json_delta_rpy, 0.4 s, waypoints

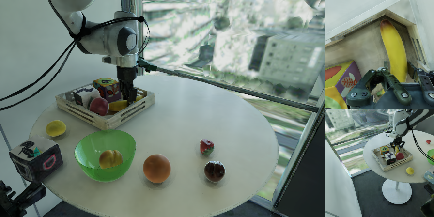R 697 118 28, 0 1 -100, -43 -90 -1, 46. Camera 153 -404 430, 73 47 -49, 56 -83 4

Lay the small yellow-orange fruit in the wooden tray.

{"arm": {"position": {"x": -4.9, "y": -0.5, "z": 9.4}, "rotation": {"roll": -0.1, "pitch": 0.3, "yaw": 0.0}}}
